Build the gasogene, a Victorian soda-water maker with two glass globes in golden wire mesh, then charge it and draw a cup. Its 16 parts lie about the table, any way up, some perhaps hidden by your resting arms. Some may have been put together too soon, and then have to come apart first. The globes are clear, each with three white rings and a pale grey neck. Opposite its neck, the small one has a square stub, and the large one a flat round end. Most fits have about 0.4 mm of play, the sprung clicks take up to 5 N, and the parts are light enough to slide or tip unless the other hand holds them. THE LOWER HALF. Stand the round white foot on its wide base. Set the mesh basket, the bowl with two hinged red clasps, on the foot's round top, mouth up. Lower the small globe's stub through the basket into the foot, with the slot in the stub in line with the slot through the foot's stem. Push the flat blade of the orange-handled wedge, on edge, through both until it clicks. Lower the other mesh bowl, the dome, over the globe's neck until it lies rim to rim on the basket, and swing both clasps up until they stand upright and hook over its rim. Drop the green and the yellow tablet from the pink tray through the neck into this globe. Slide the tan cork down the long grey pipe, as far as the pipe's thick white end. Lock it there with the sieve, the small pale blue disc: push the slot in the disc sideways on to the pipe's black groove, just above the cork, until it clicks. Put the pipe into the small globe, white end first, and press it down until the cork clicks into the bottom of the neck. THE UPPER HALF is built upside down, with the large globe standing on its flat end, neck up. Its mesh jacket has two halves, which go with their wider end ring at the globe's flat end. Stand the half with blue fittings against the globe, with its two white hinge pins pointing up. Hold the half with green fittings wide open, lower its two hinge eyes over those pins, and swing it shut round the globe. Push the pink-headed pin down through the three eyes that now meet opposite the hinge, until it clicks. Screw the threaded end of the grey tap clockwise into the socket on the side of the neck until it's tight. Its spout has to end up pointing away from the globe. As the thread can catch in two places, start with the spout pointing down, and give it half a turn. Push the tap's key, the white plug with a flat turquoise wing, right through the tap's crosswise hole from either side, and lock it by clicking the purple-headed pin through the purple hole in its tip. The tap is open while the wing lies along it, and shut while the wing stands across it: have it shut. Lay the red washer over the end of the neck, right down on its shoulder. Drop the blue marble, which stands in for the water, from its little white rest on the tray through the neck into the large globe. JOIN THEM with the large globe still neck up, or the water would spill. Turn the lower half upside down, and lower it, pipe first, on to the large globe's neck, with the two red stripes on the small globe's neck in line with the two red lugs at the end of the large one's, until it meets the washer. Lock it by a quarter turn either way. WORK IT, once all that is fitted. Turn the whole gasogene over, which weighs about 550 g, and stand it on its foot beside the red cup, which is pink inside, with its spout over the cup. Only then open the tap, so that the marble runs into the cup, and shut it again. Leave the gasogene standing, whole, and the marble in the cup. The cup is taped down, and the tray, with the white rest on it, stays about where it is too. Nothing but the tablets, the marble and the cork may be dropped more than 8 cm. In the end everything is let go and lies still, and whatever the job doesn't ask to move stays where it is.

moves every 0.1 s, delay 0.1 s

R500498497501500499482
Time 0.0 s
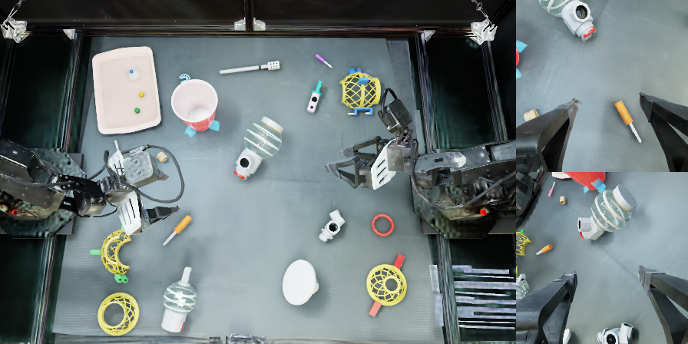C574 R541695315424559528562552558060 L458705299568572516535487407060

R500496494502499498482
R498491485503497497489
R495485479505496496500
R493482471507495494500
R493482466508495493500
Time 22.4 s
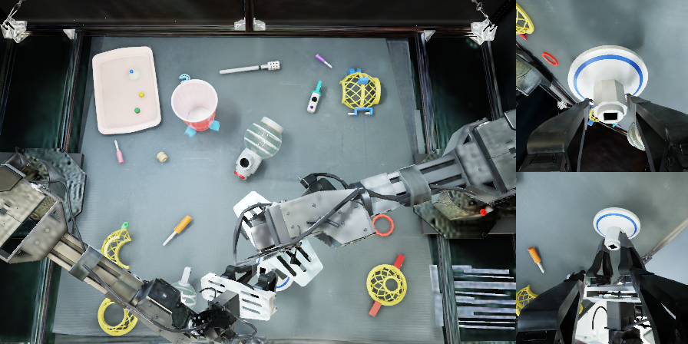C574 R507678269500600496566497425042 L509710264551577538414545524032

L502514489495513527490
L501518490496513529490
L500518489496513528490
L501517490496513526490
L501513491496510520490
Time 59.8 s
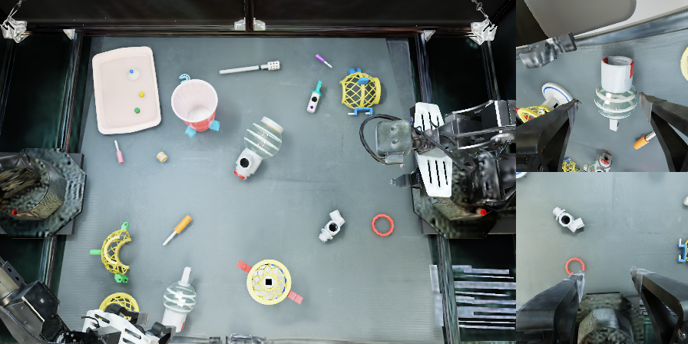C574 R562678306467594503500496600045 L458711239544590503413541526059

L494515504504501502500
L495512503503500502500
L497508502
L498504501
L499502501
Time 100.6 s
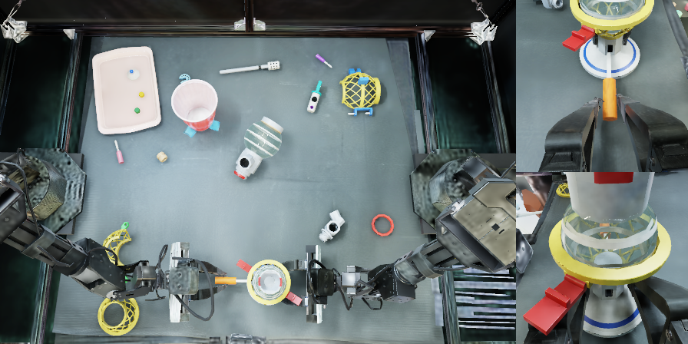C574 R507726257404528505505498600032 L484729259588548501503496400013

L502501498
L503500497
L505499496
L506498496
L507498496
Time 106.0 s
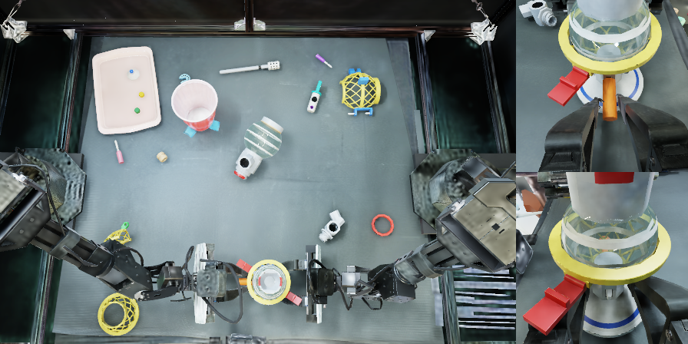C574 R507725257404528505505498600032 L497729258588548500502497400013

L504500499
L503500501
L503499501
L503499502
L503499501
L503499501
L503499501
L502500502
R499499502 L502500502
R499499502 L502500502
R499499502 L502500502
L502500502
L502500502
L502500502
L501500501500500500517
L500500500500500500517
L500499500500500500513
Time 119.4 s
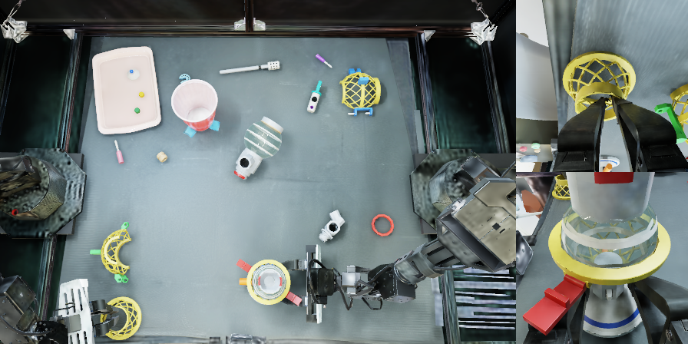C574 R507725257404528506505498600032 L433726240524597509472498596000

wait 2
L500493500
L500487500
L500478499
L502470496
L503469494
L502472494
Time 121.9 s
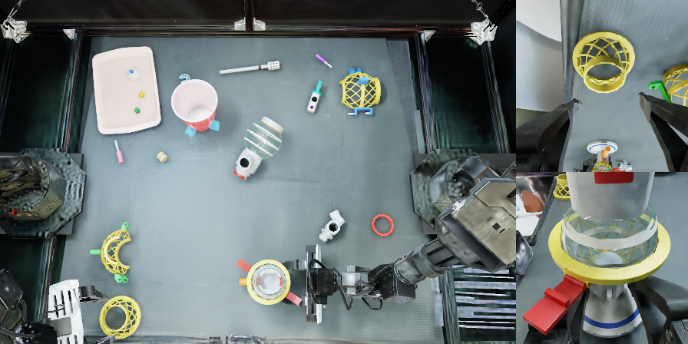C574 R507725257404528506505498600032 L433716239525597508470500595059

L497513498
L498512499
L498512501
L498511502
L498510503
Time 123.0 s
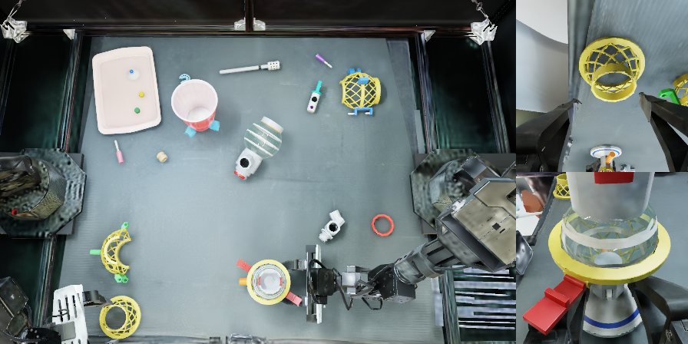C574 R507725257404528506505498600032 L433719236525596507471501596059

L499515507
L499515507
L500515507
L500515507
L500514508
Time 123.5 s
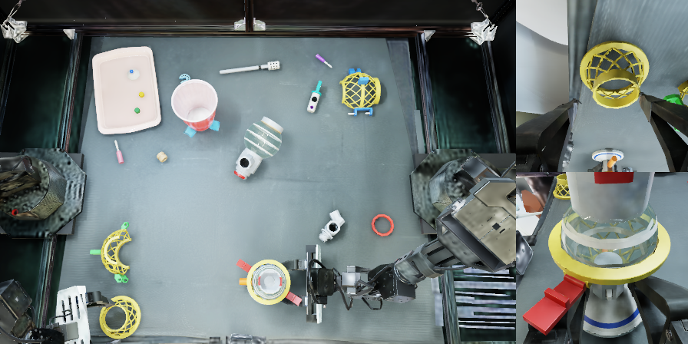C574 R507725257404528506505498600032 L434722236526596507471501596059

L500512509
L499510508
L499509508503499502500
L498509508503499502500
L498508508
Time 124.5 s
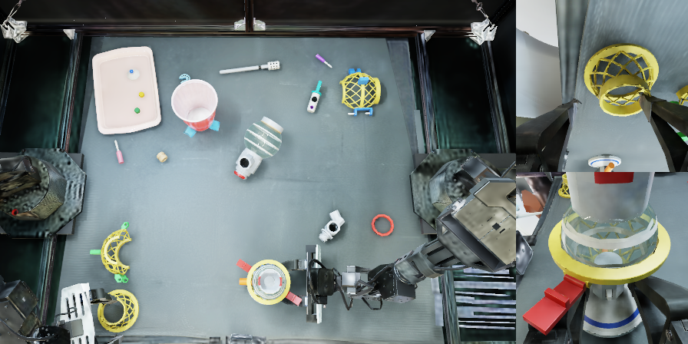C574 R507725257404528506505498600032 L434725238524597509470499596059

hold
hold
hold
L500500500500500500460
L500500500500500500460
L500500500500500500460
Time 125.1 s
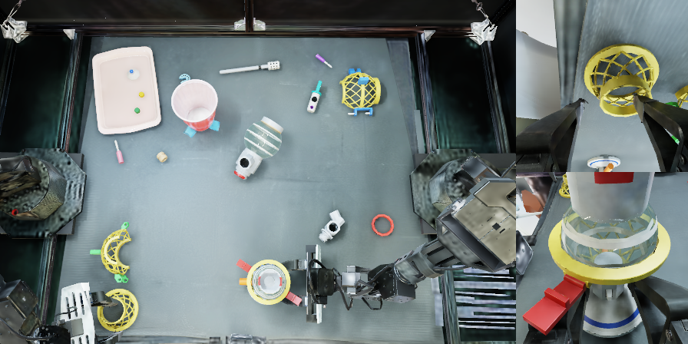C574 R507725257404528506505498600032 L434725238524597509470498595027

L500500500500500500474
L500500500500500500488
hold
hold
hold
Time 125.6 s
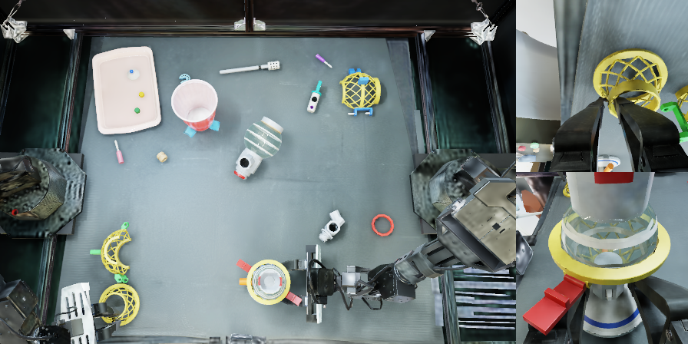C574 R507725257404528506505498600032 L434725238524597509470498595003

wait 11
L501499499
L502499497
L505497495
L509496494
L516496494
L520495494
L516495495
L514496495
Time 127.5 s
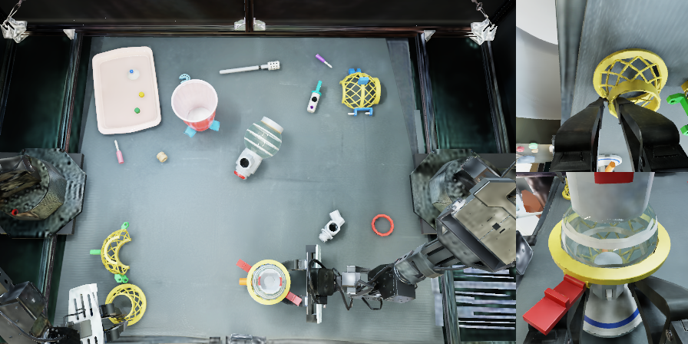C574 R507725257404528506505498600032 L438725238523597510470497595003

L513496495
L513497495
L512497495
L510496495
L509498495
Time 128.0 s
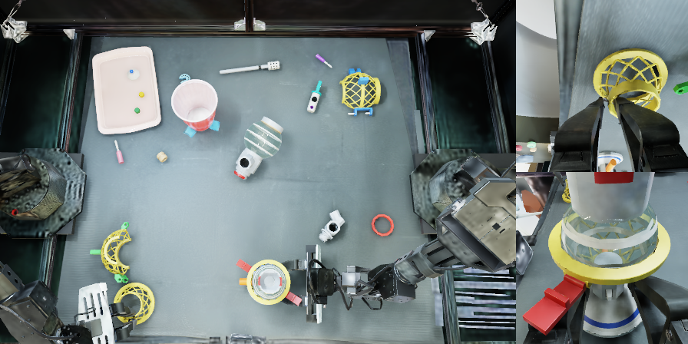C574 R507725257404528506505498600032 L442725239523597511470497595003

L509500495
L508499494
L506500496
L505501496
L504501497
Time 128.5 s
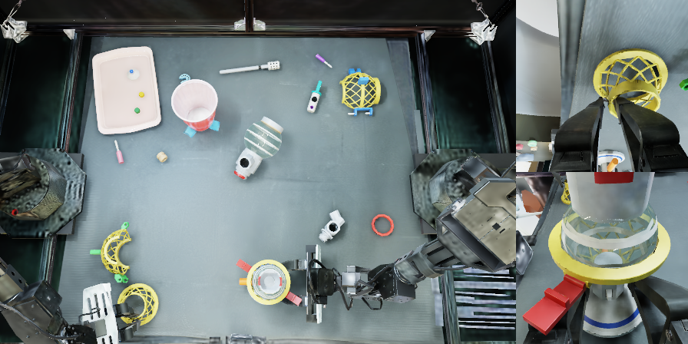C574 R507725257404528506505498600032 L444725238523597510470498595003

L503501497
L503501497
L503501497
L503501497
L503501497
L503501497
L503501497
L503501497
L503501497
L503501497
L503501497
L503501497
L503501497499500499514
L503501498500500499514
L502500498500500500510
L502498498
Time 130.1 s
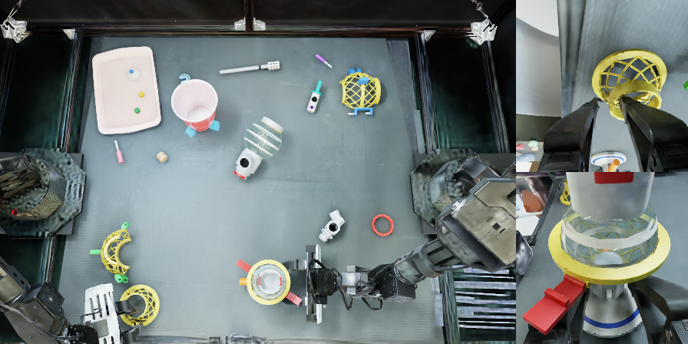C574 R507725257404528506505498600032 L444727238523597510470497595016

L502492498
L501487497
L500484498
L501481497
L500483499498501499540
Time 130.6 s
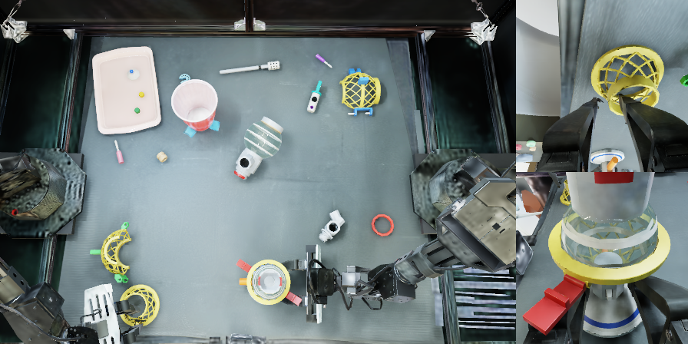C574 R507725257404528506505498600032 L445724238523597511470496595016

L499487503498501499540
L497490506498500499530
L496494509499500499511
L496495510
L496496510
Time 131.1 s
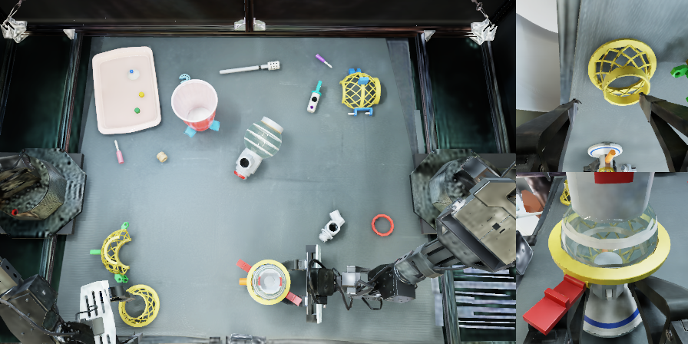C574 R507725257404528506505498600032 L444721240524597510470498595059

L496496510
L496496510
L497496507
L498497505
L498498503
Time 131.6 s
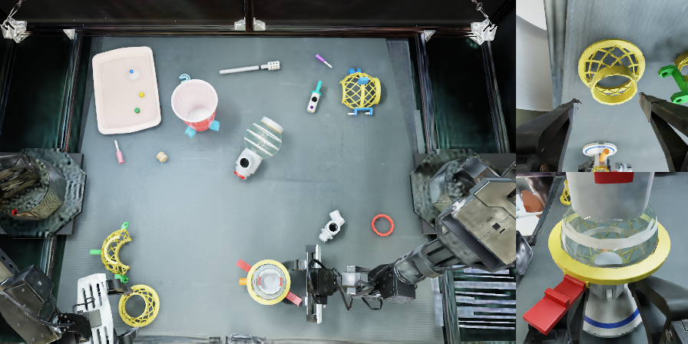C574 R507725257404528506505498600032 L443720242524597509469498595059

L498498503
L498498502
L499497502
L499498502
hold
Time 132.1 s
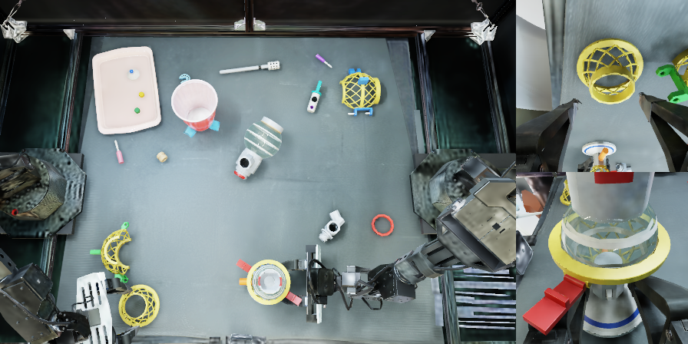C574 R507725257404528506505498600032 L443720243524597509469499595059

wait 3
L499501500
L499502501
L498503501
L498503501
L499502500
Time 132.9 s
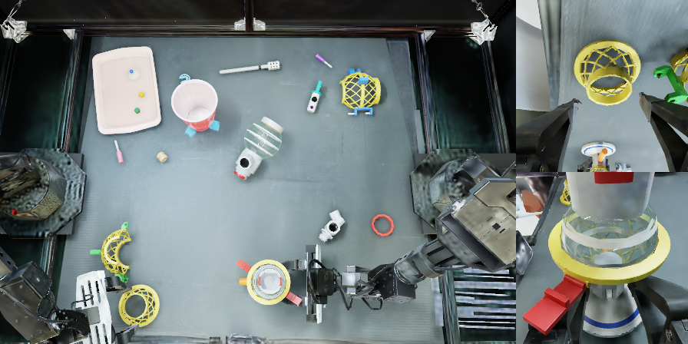C574 R507725257404528506505498600032 L442720244524597509470498595059

hold
L499501500
L500503500
L500505500
L501506500
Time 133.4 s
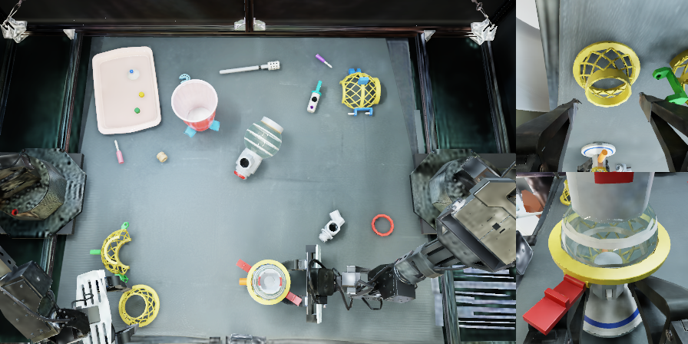C574 R507725257404528506505498600032 L442721244524597509470499596059

L502509500
L502511501
L501510502
L501509502
L501510502
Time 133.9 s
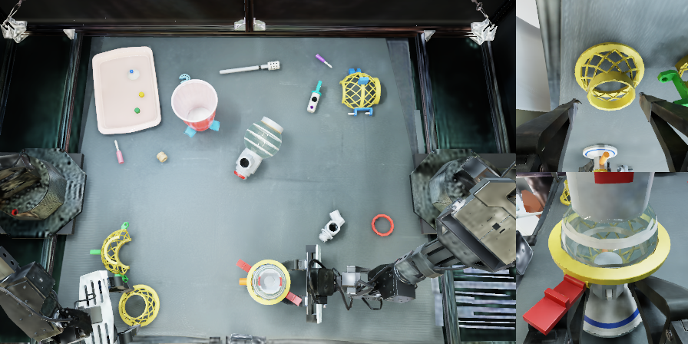C574 R507725257404528506505498600032 L443723243525597508471500596059

L501511503
L502509502
L501507502
L501505502
L500505502
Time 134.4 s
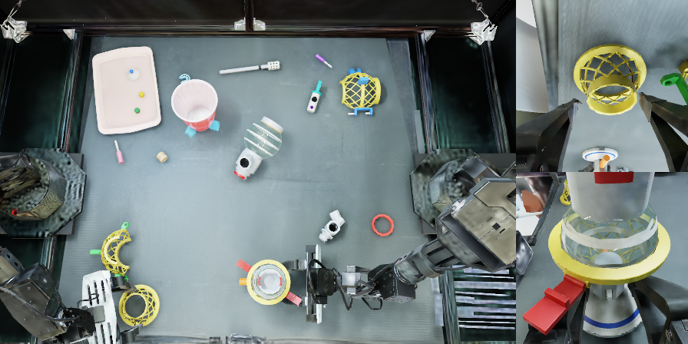C574 R507725257404528506505498600032 L443724243525597508471500596059

L500504502
L500504502
L500503502
L500502501
hold
hold
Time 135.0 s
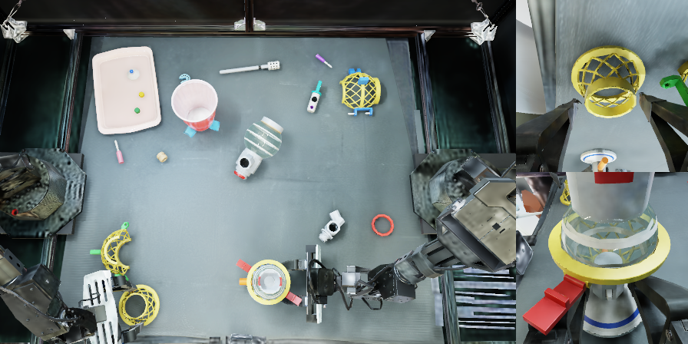C574 R507725257404528506505498600032 L443725244524597509470499595059

hold
hold
L500500500500500500486
L500500500500500500486
L500500500500500500492
L500500500500500500495
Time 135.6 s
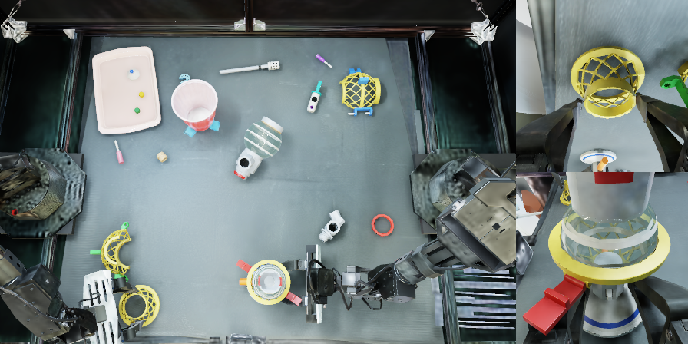C574 R507725257404528506505498600032 L443725244524597509470499595051

L500500500500500500495
L500500500500500500495
L500500500500500500505
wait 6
L500494500
L500488500
L501478498
L502470496
L503468495
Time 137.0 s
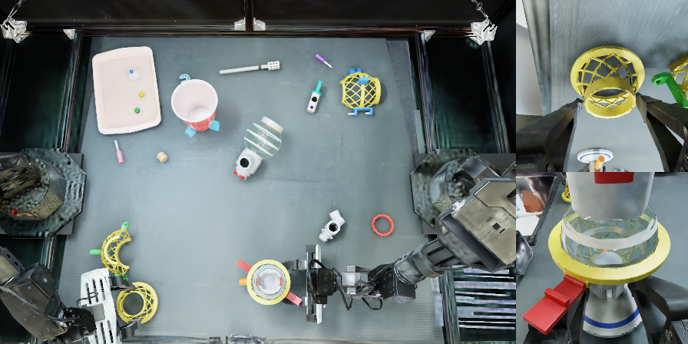C574 R507725257404528506505498600032 L443722245523597511469496595051

L503472495
L503480494
L503487495
L503491495
L503491495
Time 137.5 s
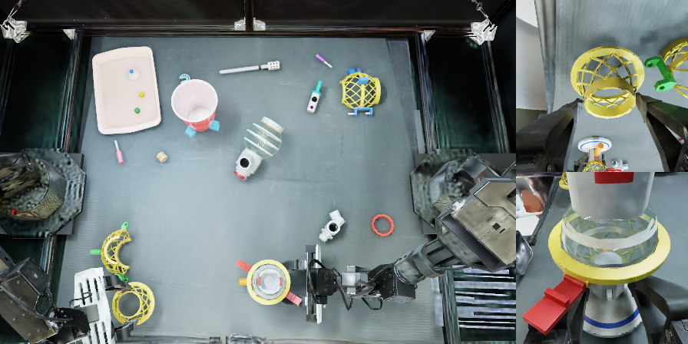C574 R507725257404528506505498600032 L443717245523597511469496595051

L503492495
L503492495
L503494496
L501496497
L500497498
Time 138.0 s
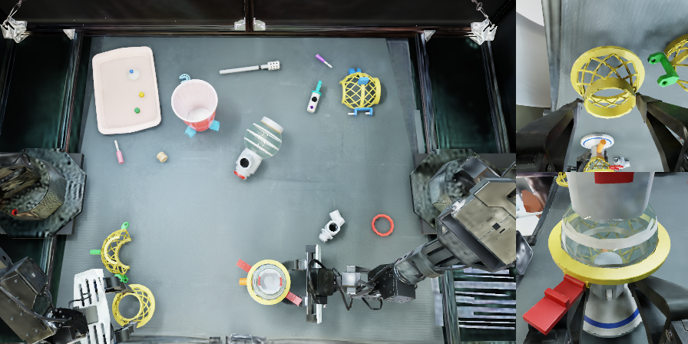C574 R507725257404528506505498600032 L443715244524597509470498595051

hold
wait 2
L505496497
L510492495499500499500
L522485490498501498500
L531480488498501498500
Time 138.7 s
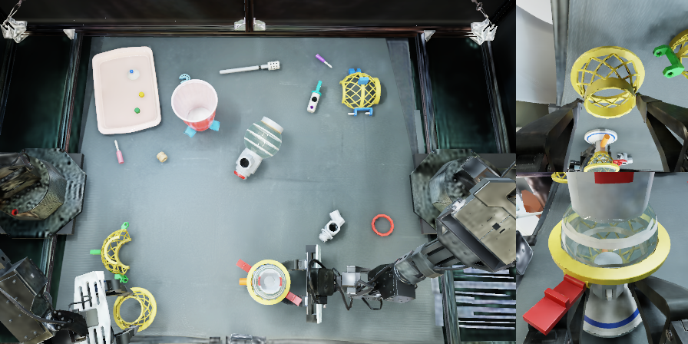C574 R507725257404528506505498600032 L447711241526596507471501596051

L539476487498501498500
L542475487498501499500
L544476490499501499500
L546476492499502499500
L544480496
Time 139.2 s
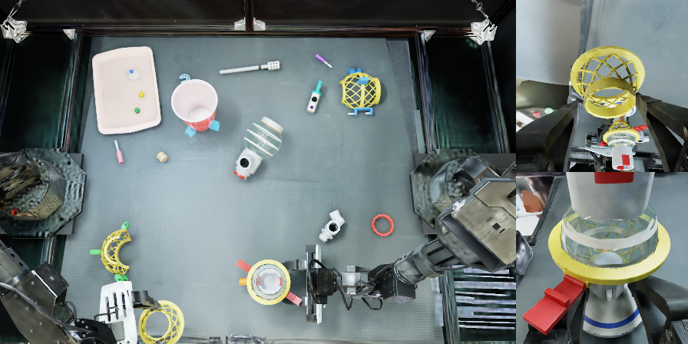C574 R507725257404528506505498600032 L465698236529596502476505597051

L541483499500502500500
L533488501
L533489502501502500500
L535488504501502500500
L532490506
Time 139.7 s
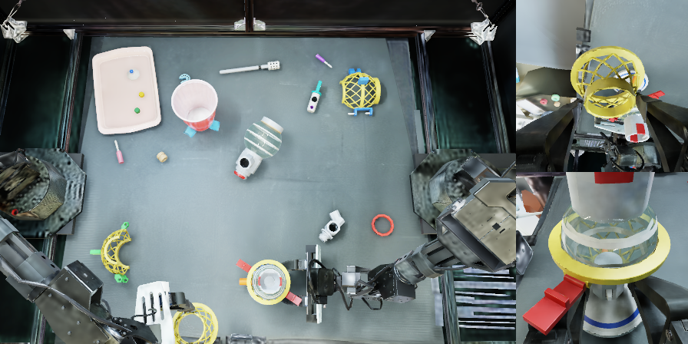C574 R507725257404528506505498600032 L480690236530595501480505598051

L533490508501502500500
L535491510501503500500
L530493509
L531494513501502501500
L532494515502503501500
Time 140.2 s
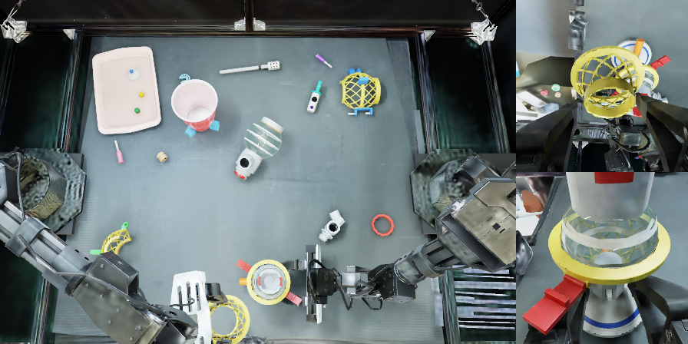C574 R507725257404528506505498600032 L494685240531595501485504599051

L526496513
L526498518501502502500
L527500520502504503500
L523500518502503502500
L520504520502502502500
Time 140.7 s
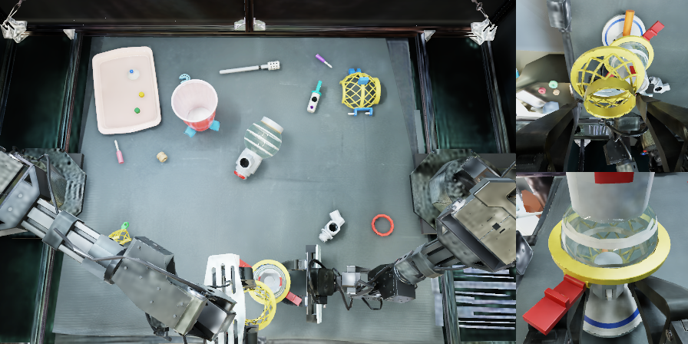C574 R507725257404528506505498600032 L506684248529596502491501600051

L516506517501503503500
L515508517501503503500
L511505513
L506508509
L504511505501500501500
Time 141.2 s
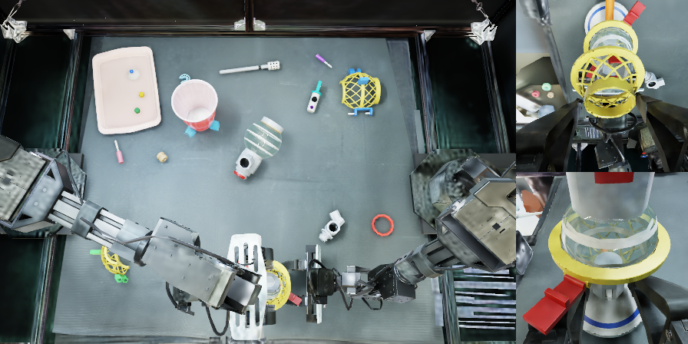C574 R507725257404528506505498600032 L510686253526597502494500600051

L503513503
L502515505
L501513506
L500514505
L499514504
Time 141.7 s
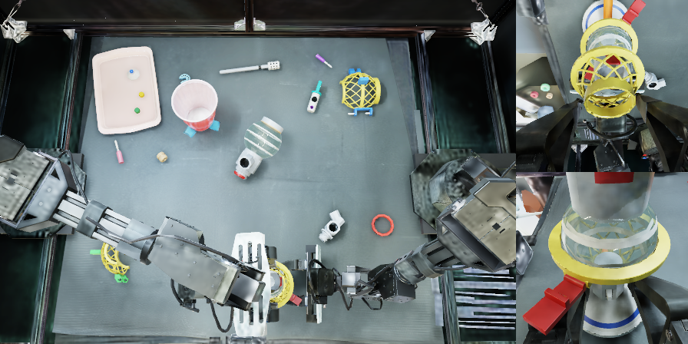C574 R507725257404528506505498600032 L512689254526596502495500600051

L499514503
L499511503
L499508503
L499507503
L499507503
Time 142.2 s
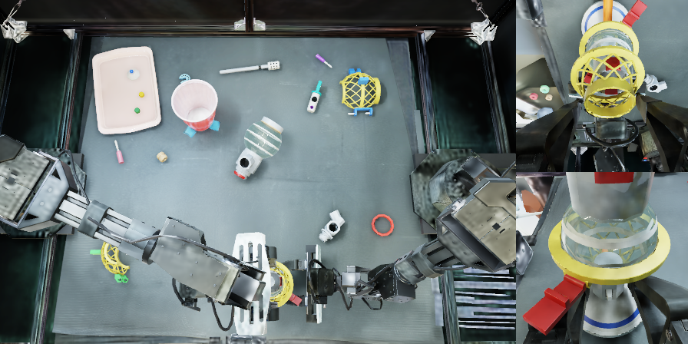C574 R507725257404528506505498600032 L512691254526596502495500600051

L499507503
L499507503
L499505502
L499503502
hold
hold
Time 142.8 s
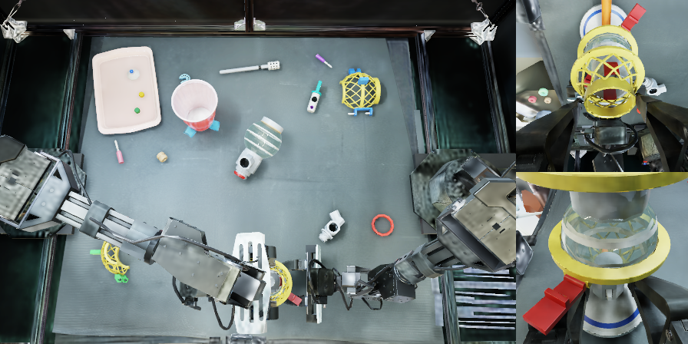C574 R507725257404528506505498600032 L511692254525597502495499600051

hold
hold
L501502501500501499500
L501505502500500498500
L501504501500500497500
hold
